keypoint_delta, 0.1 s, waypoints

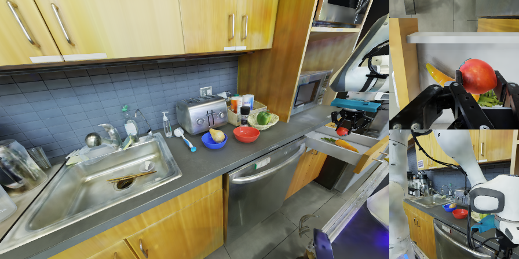R 760 373 586, -1 100 2, -41 -2 91, 41. Camera 538, -5 43 90, 99 11 0

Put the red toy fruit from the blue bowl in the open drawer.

R508572511482498532512501456
